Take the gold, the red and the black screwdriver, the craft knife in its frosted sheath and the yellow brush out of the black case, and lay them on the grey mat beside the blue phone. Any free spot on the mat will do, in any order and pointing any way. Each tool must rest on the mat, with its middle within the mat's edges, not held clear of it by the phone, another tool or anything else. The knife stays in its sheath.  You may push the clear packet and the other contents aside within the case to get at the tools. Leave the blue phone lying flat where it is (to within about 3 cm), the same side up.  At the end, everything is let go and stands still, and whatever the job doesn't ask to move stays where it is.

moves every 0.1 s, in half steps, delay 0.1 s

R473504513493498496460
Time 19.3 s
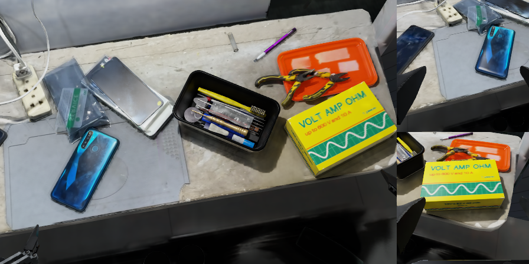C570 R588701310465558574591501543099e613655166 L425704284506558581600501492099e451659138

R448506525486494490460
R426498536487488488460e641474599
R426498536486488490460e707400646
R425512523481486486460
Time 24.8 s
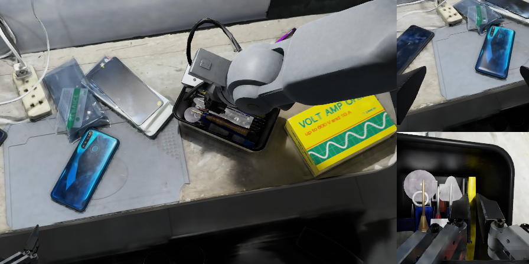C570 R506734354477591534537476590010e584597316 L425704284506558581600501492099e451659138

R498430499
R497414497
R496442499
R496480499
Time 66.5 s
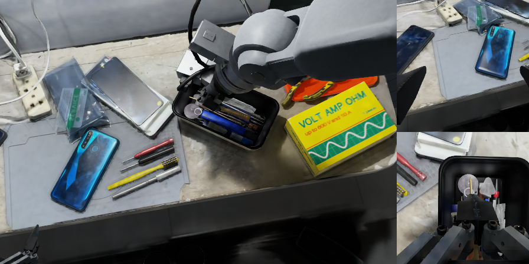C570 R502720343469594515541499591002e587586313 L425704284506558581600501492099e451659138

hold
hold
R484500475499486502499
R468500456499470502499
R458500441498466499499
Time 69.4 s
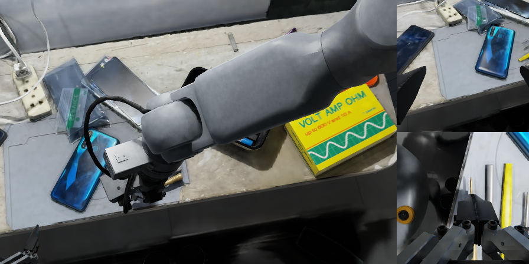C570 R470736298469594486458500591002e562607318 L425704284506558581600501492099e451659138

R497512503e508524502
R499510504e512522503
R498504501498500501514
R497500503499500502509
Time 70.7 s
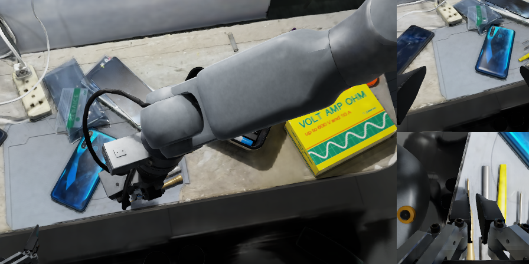C570 R471731299469594485458501591015e566605318 L425704284506558581600501492099e451659138

R559408504500500500540
R569414504500500500540
R579418505500500500540
R580420503500498500535e571406461
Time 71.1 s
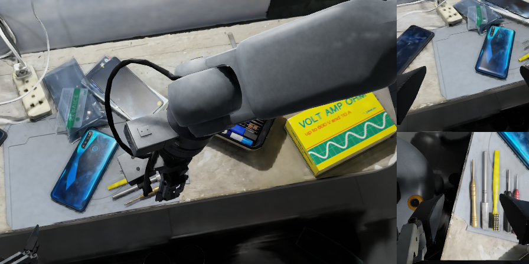C570 R482713301469594485458500591070e580590315 L425704284506558581600501492099e451659138

R579420505500498500520e565402451
R581422508502500499509
R571432507
R562440502
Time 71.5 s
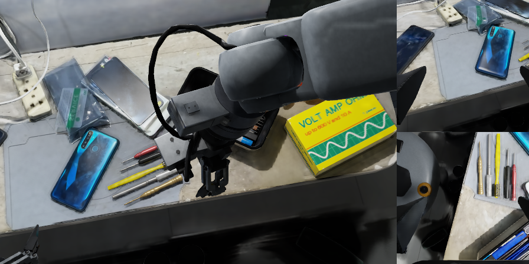C570 R497697302469594485458500591097e594575307 L425704284506558581600501492099e451659138

R535466501e524458467
R512488501e498472483
R505502497
R502502499
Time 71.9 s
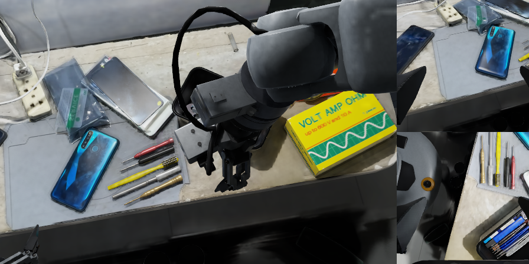C570 R503691302469594486458500591097e600568301 L425704284506558581600501492099e451659138

hold
hold
hold
hold
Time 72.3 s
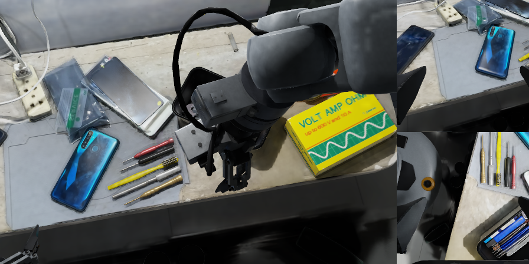C570 R503691302469594486458500591097e600568301 L425704284506558581600501492099e451659138

hold
hold
hold
hold
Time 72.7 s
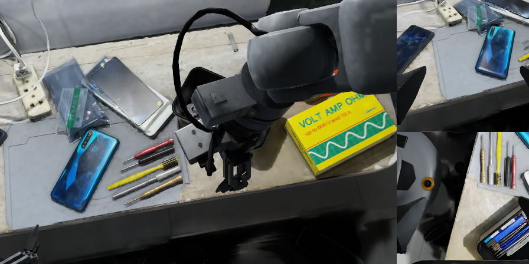C570 R503691302469594486458500591097e600568301 L425704284506558581600501492099e451659138

hold
hold
hold
hold
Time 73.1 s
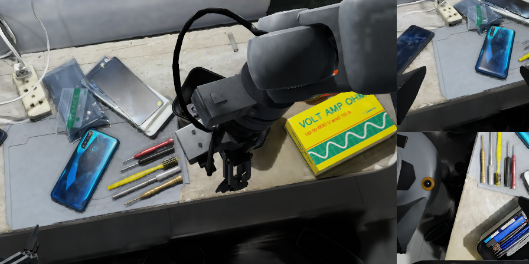C570 R503691302469594486458500591097e600568301 L425704284506558581600501492099e451659138

done
